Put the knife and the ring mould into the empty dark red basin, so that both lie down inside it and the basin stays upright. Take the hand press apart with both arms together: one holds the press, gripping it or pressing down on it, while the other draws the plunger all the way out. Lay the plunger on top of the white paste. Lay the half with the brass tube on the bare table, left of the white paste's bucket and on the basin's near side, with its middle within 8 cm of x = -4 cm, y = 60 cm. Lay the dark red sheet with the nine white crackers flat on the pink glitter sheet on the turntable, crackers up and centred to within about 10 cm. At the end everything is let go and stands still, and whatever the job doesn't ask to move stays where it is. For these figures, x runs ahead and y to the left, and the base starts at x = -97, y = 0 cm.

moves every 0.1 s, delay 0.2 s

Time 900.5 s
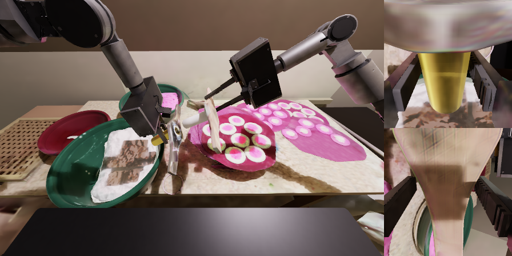C545 R514558332418557497443418506050e629552307 L479584320523597500504499400034e395507297 E500545

L498499502e497500500
L493497505502502500490e494500499
L486496510503504500490e489500498
L478494515504505501490e484501497
L471492518506505502490e480502496
L464491521507506502490e476502494
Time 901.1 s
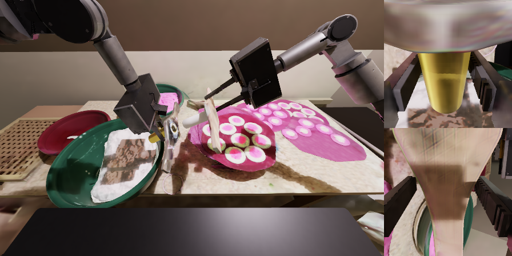C545 R514558332418557497442418506050e629552307 L475583323523597502499502400034e392507296 E500545

L457489523507508503490e472503492
L452489523508509504490e470505491
L446490523508509504490e466507489
L440490522508509505490e464509486
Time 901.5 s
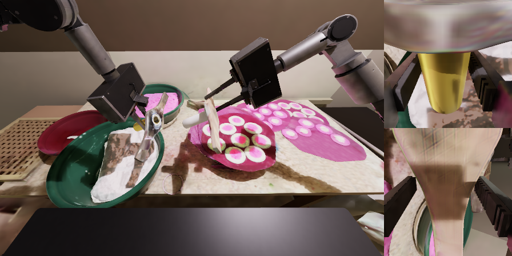C545 R514558332418557497442418506050e629552307 L458578332520597510488513402034e381508293 E500545

L436491519507510506490e464510484
L432493515506510507490e463513483
L428496511506510507490e462516480
L426499506505510508490e462518478
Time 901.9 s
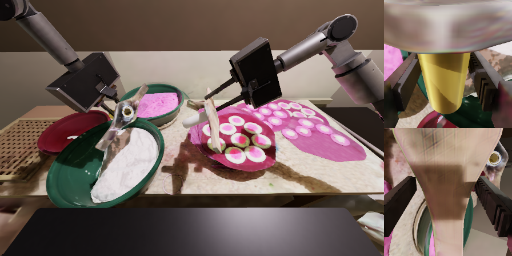C545 R514558332418557497442418506050e629552307 L432575341514597518471522407034e366512287 E500545

L426501501504510508490e465520477
L427504496503510508490e466523475
L428507492501510508490e469525475
L430511487500510507490e471527474
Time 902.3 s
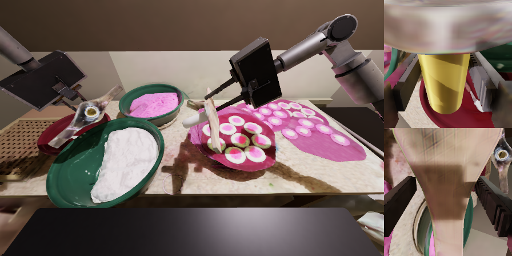C545 R514558332418557497442418506050e629552307 L400575343506597523453523415034e350521278 E500545

L433514482499509507490e473528473
L438516478498510507490e477529473
L443518475497509506490e480529474
L448519473496508504490e483529475
